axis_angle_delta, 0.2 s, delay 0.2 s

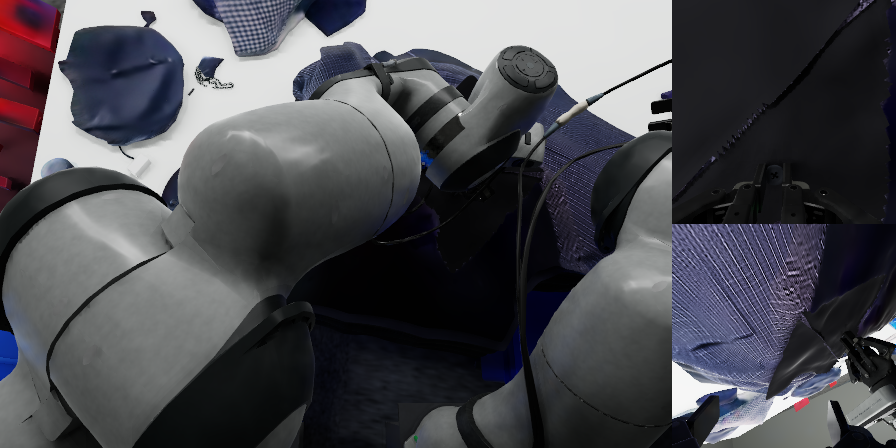R 503 -504 344, 24 74 -63, -76 55 36, 90. L 456 -214 202, 15 -4 -99, -80 -59 -9, 18. Camera 67 7 877, 42 1 -91, 0 -100 -1

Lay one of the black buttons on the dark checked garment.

right position: 0.0 0.0 0.0
left position: 1.1 0.5 -0.2; rotation: 0.18 -0.91 0.37 2.7; gripper: 1.0
